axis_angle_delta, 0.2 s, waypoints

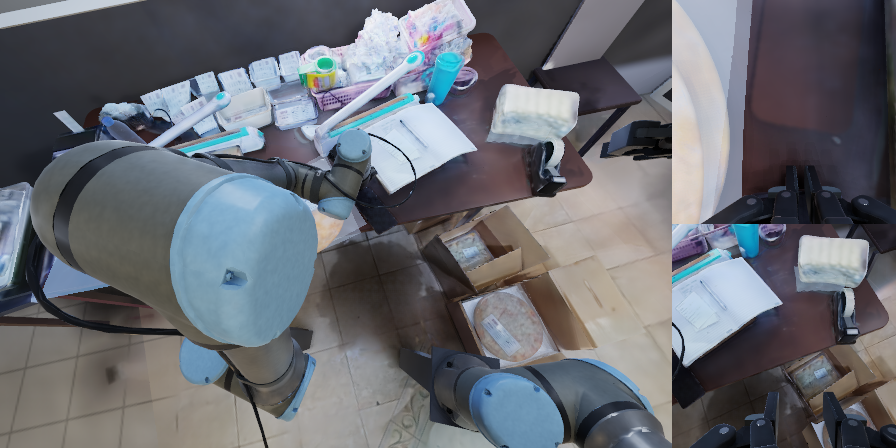R 374 -342 435, 50 0 -86, 1 -100 1, 38. L 520 54 18, 26 1 -96, 60 -78 16, 10. Camera 81 -6 749, 38 14 -92, 17 -98 -8

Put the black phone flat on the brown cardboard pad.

right position: 0.0 0.0 0.0; gripper: 3.8
left position: -0.2 -0.2 0.1; rotation: -0.13 -0.51 -0.85 0.1; gripper: 0.9
